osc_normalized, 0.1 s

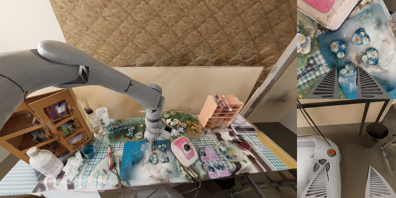R 25 -341 -198, 49 2 -87, -1 -100 -3, 119. L 395 1 20, 0 0 -100, -92 39 0, 53. Base. Camera 53 27 618, 81 0 -58, 0 -100 0

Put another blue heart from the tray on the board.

[0.000, 0.000, 0.000, 0.000, 0.000, 0.000, -0.98, -0.006, 0.003, 0.004, 0.003, 0.004, -0.001, 0.12, 0.000, 0.000, 0.000]
